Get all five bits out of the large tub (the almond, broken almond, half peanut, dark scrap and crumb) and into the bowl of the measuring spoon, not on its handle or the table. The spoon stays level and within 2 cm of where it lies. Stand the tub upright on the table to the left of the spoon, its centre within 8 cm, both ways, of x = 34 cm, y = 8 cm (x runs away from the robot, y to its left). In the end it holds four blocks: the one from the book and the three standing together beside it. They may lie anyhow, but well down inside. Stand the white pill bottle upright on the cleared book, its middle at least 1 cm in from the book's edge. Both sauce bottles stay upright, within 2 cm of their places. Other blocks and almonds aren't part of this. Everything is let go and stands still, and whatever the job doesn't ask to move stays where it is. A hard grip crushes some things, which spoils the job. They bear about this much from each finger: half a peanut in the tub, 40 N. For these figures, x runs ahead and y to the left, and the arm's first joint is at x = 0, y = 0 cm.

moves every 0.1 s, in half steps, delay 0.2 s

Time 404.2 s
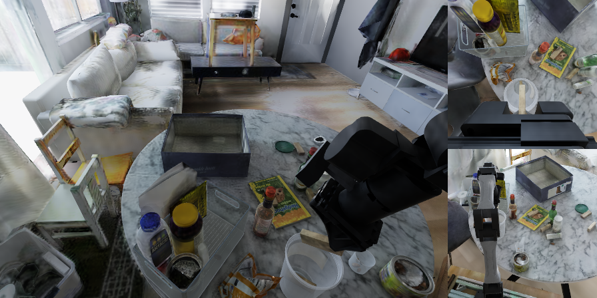C538 R555592301475594524565499576012

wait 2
R498516501496498498490
R496532500492498495490
R495556499485498490490
R492578498480498486490
R492592498476498484490
R496596500475498485490
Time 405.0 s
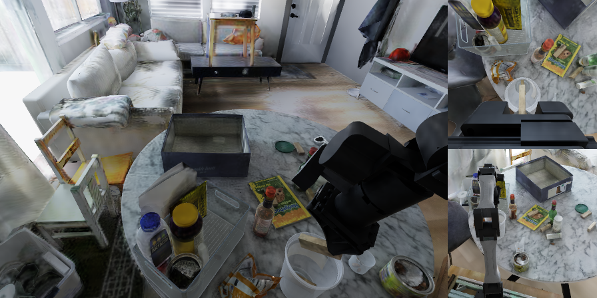C538 R555594300476595521565500576012

R500568504482500490490
R500558507484500493490
R498550508488498496490
R498554508487498494490
R499548510491498496490
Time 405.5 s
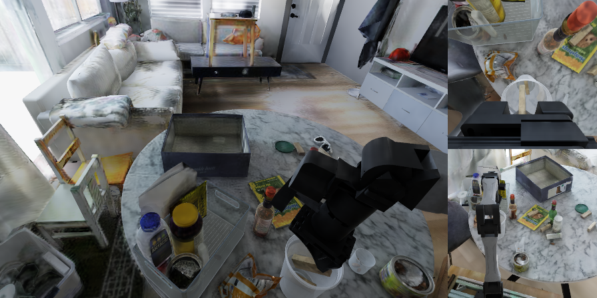C538 R554608298486599507565504576012

R500544512495498499490
R500536512
R498534513
R497532514
R495528515502496503490
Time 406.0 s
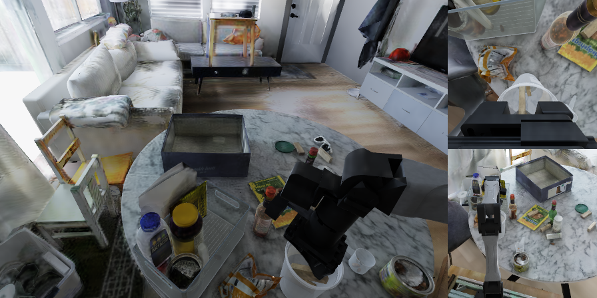C538 R554615297490599500566507575012

R494526517503496505490
R494526517503496505490
R498526515
R498520515
R498514515
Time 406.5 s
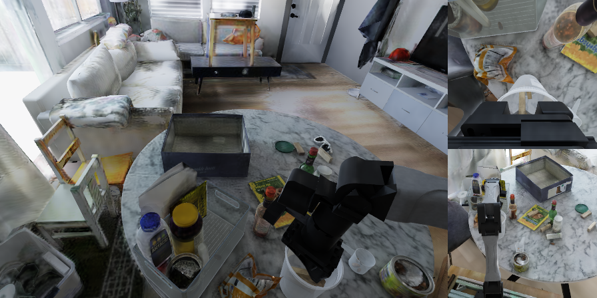C538 R554619297489599500566507575012

R498512515
R499512514
R501512513
R502510511
R500506507
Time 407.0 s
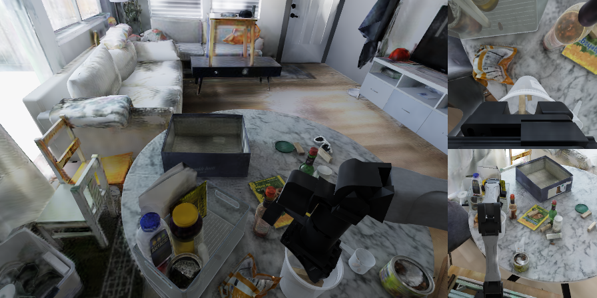C538 R554620298489599500565507576012

R498502504
hold
hold
hold
hold
